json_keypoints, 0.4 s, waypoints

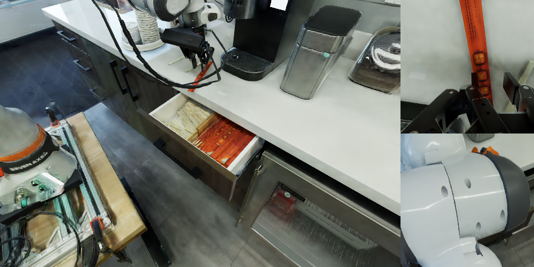R 597 32 38, 16 2 -99, -36 93 -4, 36. Camera 190 -531 451, 38 53 -76, 80 -60 -2
{"arm": {"points": [578.2, 28.8, 156.8, 607.0, 5.5, 39.3, 587.0, 57.7, 37.3]}}

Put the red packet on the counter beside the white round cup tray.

{"arm": {"points": [552.8, -6.5, 149.2, 566.7, -29.9, 29.0, 537.4, 17.8, 29.4]}}
